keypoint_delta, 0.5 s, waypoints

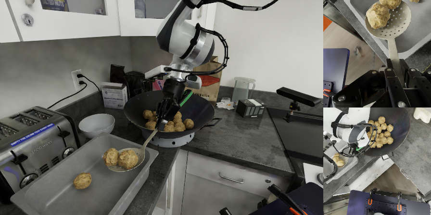R -3 303 447, -34 76 -56, -44 40 81, 17. Camera 492, 0 46 89, 100 -1 0

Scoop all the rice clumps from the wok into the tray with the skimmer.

R479525506515479479539476447
